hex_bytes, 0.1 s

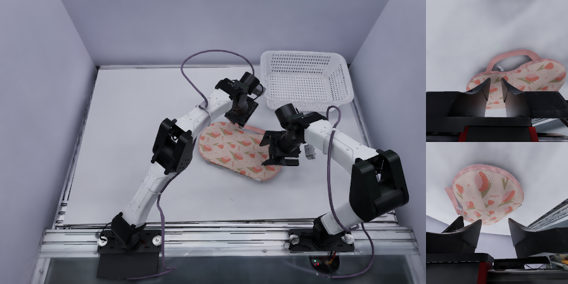R 179 861 439, -18 98 12, 3 13 -99, 68. L 97 883 584, 25 92 31, 80 -2 -60, 30. Camera 954, 0 87 49, 100 0 0

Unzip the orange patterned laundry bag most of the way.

8008008008018087F6372804800804800800800A91
